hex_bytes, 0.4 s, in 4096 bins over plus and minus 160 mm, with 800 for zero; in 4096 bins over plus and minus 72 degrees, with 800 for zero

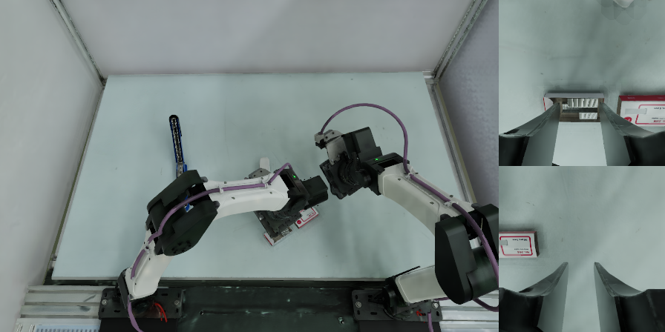R 200 880 455, -28 86 43, 82 -2 57, 29. L 38 931 371, -20 94 29, 81 0 58, 43. Camera 961, -3 86 51, 100 4 0

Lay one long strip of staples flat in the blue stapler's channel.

800800800800800800A937FD7F881380B8038047DF
